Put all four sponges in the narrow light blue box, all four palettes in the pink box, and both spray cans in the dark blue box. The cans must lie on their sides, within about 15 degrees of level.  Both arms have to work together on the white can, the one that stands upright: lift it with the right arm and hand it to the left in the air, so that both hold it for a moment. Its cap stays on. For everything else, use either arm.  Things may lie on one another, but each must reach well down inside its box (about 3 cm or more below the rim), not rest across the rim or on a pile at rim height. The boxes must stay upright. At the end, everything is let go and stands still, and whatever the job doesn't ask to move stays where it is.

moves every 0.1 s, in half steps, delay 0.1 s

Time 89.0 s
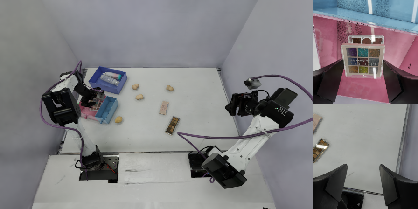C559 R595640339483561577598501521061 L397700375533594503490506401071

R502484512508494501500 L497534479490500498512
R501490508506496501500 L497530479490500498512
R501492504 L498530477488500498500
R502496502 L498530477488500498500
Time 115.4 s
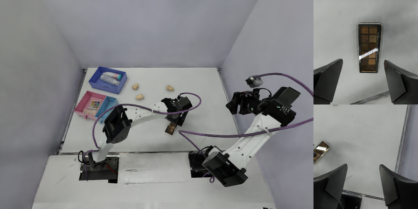C559 R595638341481558579597500524061 L529696343519590540589502454078

L513536480496510497500
L511530480496510499500
L513524480496510497500
L511520480494510499500
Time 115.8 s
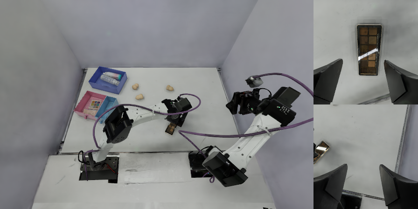C559 R595638341481558579597500524061 L530699343519590540589502454078

L511520480494510497500
L509518479494510499500
L511518480496510499500
L509516481496510499500
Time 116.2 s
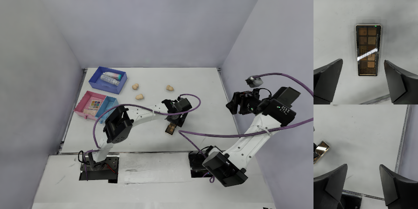C559 R595638341481558579597500524061 L530699343519590539588501453078

L507512485496508499500
L503508492
hold
hold
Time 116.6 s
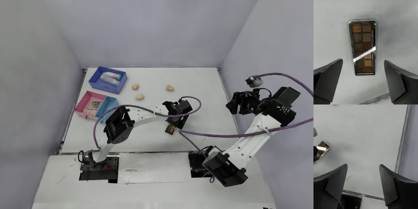C559 R595638341481558579597500524061 L531701340521591537586500449078

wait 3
L498506502502496500500
L496512501502494500500
L496514501500492500500
L495514503502490500500
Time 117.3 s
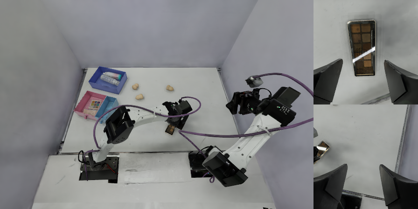C559 R595638341481558579597500524061 L531702340521591536586500449078

L497514504502490498500
L497512504502490498500
L497514508502490500500
L501512508502490498500
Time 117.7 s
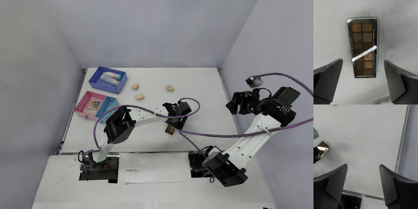C559 R595638341481558579597500524061 L530705340520591536587500450078

L501512508504490499500
L499512508504492499500
L499514508504492499500
L499512508504492501500
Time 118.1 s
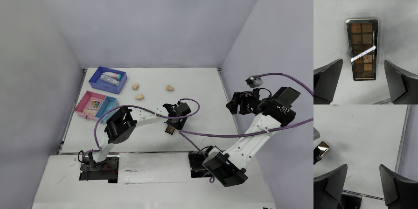C559 R595638341481558579597500524061 L530707340520591536587500451078

L499514508504492501500
L499516508504492501500
L499514508504492499500
L499514508504494499500
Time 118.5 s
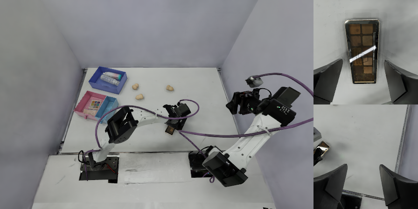C559 R595638341481558579597500524061 L531709340520591536587500451078

L499514508504494499500
L498512510504494499500
L499514508504494501500
L499518508504494501500
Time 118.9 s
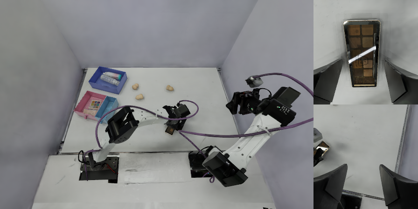C559 R595638341481558579597500524061 L531711340521591536587499452078

L497520506504494501500
L495526505502494502500
L500500500500500500500
L500500500
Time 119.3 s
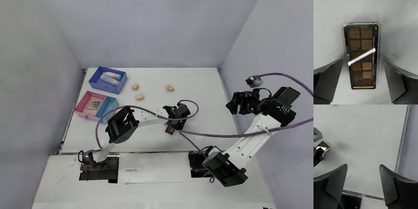C559 R595638341481558579597500524061 L531711341522590538588499452078

hold
hold
L500500498500500500460
L500502498500500500460
L500500498500500500460
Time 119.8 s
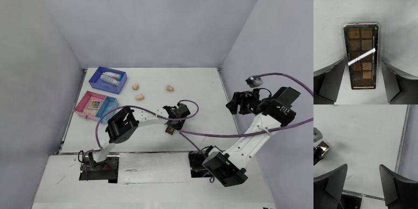C559 R595638341481558579597500524061 L531711341522590538587499452060

L498500500500498500460
L500500500500498500460
L500500500500498500460
hold
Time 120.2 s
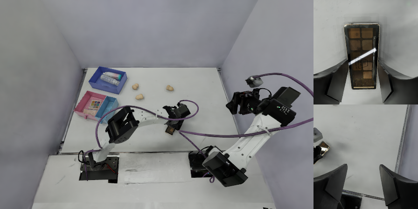C559 R595638341481558579597500524061 L532711341522590538587499452052

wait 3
L498472502
L498444502
L481406505
L470370509
L439352516503496494490
L448364518506498491490
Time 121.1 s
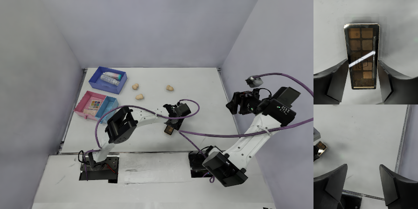C559 R595638341481558579597500524061 L528706339517592535588502452052

L426362529508496489490
L415392525505498495490
L398416518
L396432518502500500490
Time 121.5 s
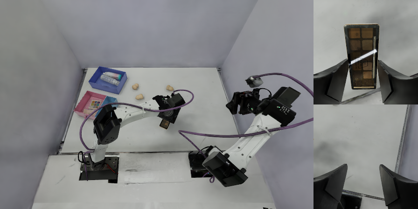C559 R595638341481558579597500524061 L519690344520590538590499455052

L400442518502500498490
L402454517
L406462519505502497490
L408468519505502497490
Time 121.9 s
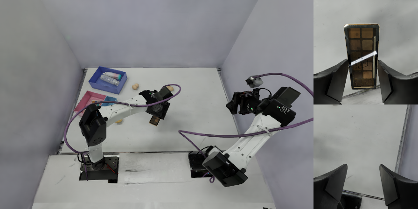C559 R595638341481558579597500524061 L503686346516591537591501458052

L413468524507502495490
L417466527509502491490
L418466529509502491490
L416468529509502491490
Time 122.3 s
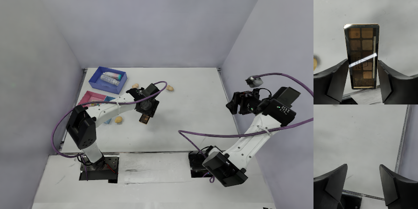C559 R595638341481558579597500524061 L488686349513592536592502462052

L420468530509504491490
L419472527509504491490
L419474525511506494490
L419474525511506494490
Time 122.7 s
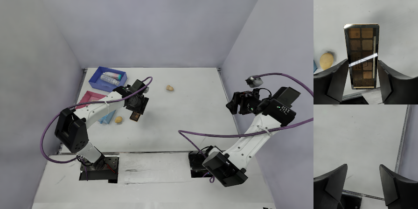C559 R595638341481558579597500524061 L473685353512592537594502465052

L419474525511506494490
L419474527511506494490
L419474527511506494490
L419476525511506496490
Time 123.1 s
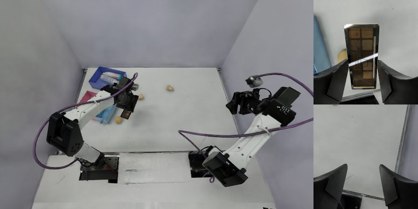C559 R595638341481558579597500524061 L459685356511592537595501468052

L419476525511506496490
L419478525511506496490
L419478523511508496490
L419478523511508496490
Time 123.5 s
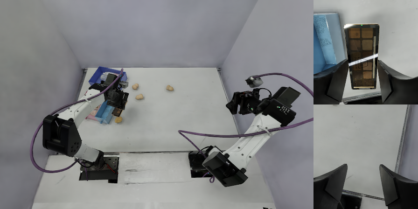C559 R595638341481558579597500524061 L445684360510592538596501471052

L420478521511508498490
L420478521511508498490
L419478523511508498490
L419478525511508498490
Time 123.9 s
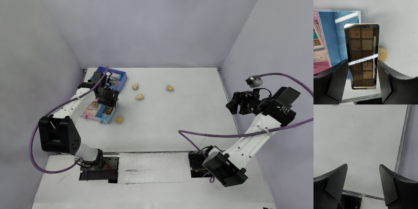C559 R595638341481558579597500524061 L431684362509592539596501474052

L418478529511508498490
L420476534509508497490
L420474534508508499490
L420474534508508499490
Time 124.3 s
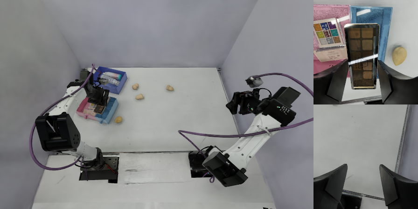C559 R595638341481558579597500524061 L416685365509592539597501476052

L420476530508508499490
L424492528509508497490
L429506527509508497490
L452524523509508497490
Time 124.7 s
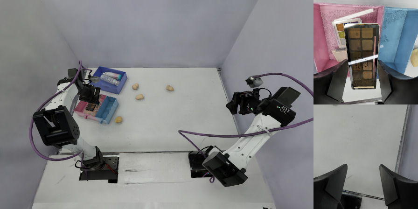C559 R595638341481558579597500524061 L403685368508592539598501478052

L470530525512510500490
L485526528516510501490
L496532522514510500490
L497534518511508498490
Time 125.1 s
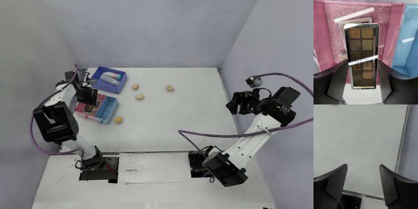C559 R595638341481558579597500524061 L398692369508592538597501477052

L497532518511506498490
L497520516511504498490
L497514516512504498490
L497510516512504498490
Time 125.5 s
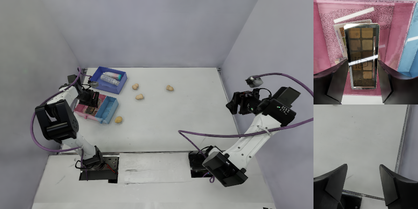C559 R595638341481558579597500524061 L398698369508592538597501476052

L498512514511504498490
L498508512509504497490
L498508510509504497490
L500508510509504497490
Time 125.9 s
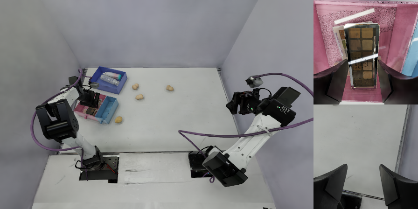C559 R595638341481558579597500524061 L398701370508592539597502476052

L500510510509504497490
L500510510509504497490
L500504510509504497514
L500498510509504497512
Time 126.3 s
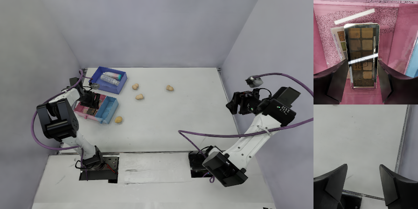C559 R595638341481558579597500524061 L398703370508592540597502476052

L501494508509504497511
L501494506507504497500
L501496504507504497500
L501496504505504497500
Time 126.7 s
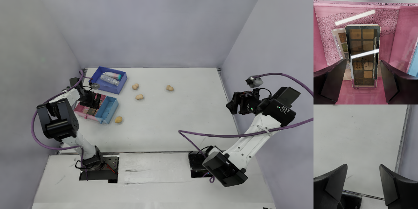C559 R595638341481558579597500524061 L397703371508591541597502476063

L501496504505504497500
L499494504
L499494504
L500496502
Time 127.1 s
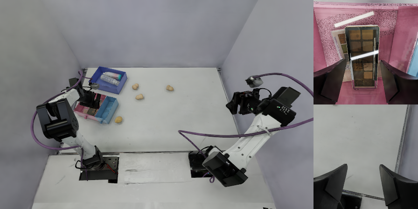C559 R595638341481558579597500524061 L397703371510590542597501475063

L500496502
L500496502
L500496500
L500496500
hold
hold
L500496500
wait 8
